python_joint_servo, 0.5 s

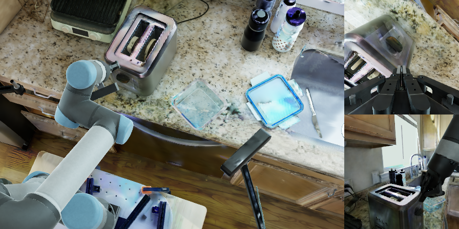R joints -189 -103 132 -146 -84 134, 467 93 232, 47 4 -88, -57 78 -26, 1. Camera -42 -302 1508, 32 10 -94, 31 -95 0
arm.servo_j([-3.290, -1.800, 2.304, -2.551, -1.461, 2.337])
arm.gripper.move(0.001)

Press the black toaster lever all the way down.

arm.servo_j([-3.291, -1.853, 2.383, -2.615, -1.459, 2.409])
